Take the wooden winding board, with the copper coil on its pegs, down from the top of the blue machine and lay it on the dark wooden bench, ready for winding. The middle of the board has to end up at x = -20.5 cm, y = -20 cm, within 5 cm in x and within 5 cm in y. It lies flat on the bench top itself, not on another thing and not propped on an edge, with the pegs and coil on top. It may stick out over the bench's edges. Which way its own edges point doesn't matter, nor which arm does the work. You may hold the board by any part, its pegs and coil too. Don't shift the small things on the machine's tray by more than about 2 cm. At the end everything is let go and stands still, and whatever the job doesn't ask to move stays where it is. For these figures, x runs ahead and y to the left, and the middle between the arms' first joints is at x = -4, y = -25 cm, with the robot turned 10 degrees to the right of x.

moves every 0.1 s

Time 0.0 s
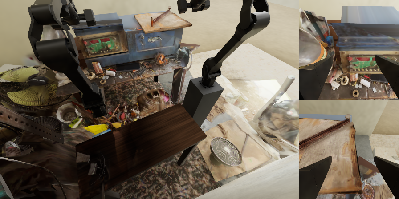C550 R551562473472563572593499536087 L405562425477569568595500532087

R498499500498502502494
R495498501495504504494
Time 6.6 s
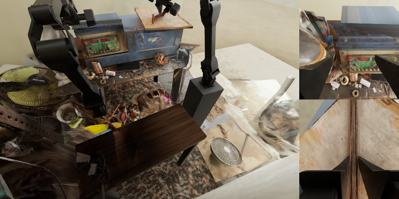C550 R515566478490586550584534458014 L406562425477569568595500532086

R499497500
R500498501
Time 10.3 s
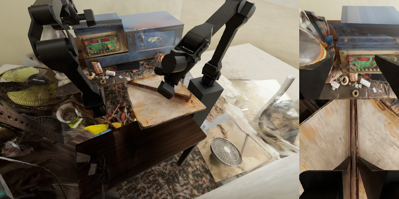C550 R510609345456590504532511594012 L406562425477569568595500532086

R511543453502487496490
R512545455502489497490
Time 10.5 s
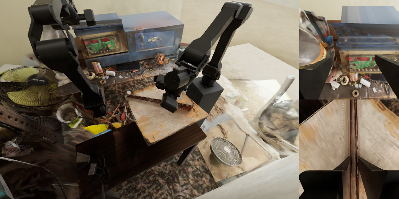C550 R512618336458591501523510597012 L406562425477569568595500532086

R513543462501494499490
R512539468
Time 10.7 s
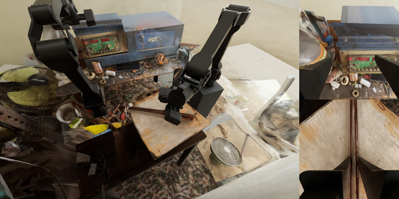C550 R515627328459591500520509598012 L406562425477569568595500532086

R509534478
R507529483
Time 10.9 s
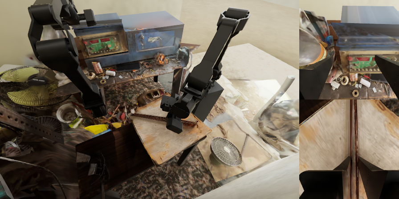C550 R517632325459591500520509597012 L406562425477569568595500532086

R505525490
R503523496
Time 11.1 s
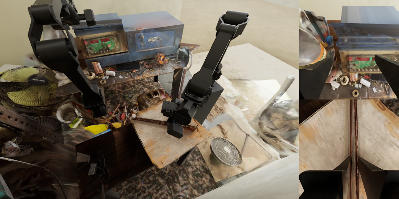C550 R518637322459591500520509598012 L406562425477569568595500532086

R501519500
R500515501
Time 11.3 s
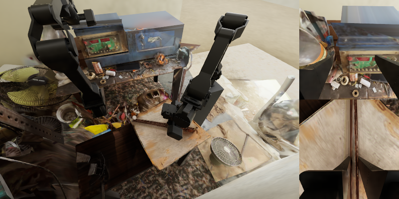C550 R518641322459591500520509598012 L406562425477569568595500532086

R500511501
R499510502
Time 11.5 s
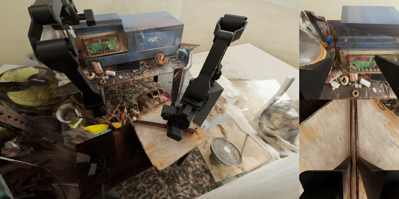C550 R518643322459591500520509598012 L406562425477569568595500532086

R500506502
R500503502
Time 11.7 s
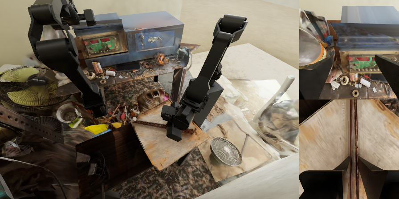C550 R518644322459591500520509597012 L406562425477569568595500532086

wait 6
R500502501
R500504500
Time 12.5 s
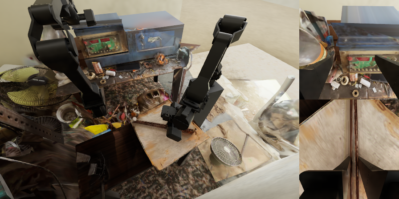C550 R518645322459591501520509598012 L406562425477569568595500532086

R500503500
R501503500
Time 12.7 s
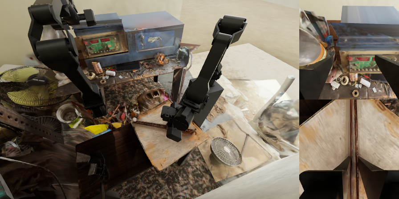C550 R518645322458591501520509598012 L406562425477569568595500532086

R500504501
R500503500
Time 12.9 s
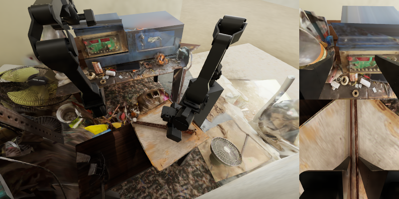C550 R518646322458591500520509598012 L406562425477569568595500532086

R500504500
R500505500
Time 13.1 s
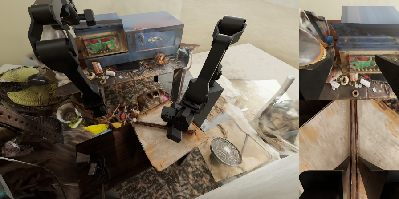C550 R518646322458591500520509598012 L406562425477569568595500532086

R501504501
R500500500
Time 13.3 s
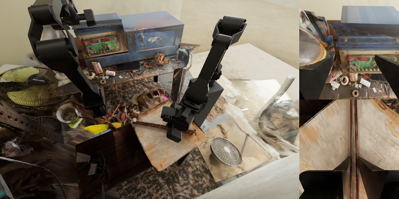C550 R518646322458591500520509598012 L406562425477569568595500532086

R500500500
hold
